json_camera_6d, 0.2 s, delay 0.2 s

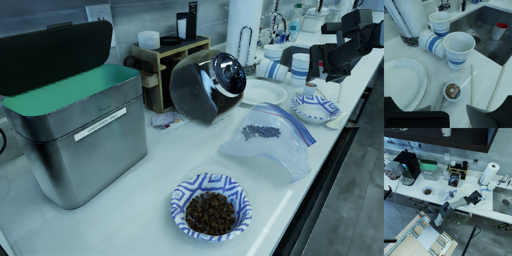R 434 -165 828, -13 7 99, 99 -5 13, 72. Camera 395, 0 -84 -54
{"arm": {"position": [0.434, -0.165, 0.828], "rotation": [-0.057, -0.996, 0.063, 0.990, -0.048, 0.130], "gripper": 0.072}}

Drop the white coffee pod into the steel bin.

{"arm": {"position": [0.445, -0.167, 0.836], "rotation": [-0.069, -0.996, 0.058, 0.993, -0.063, 0.096], "gripper": 0.072}}
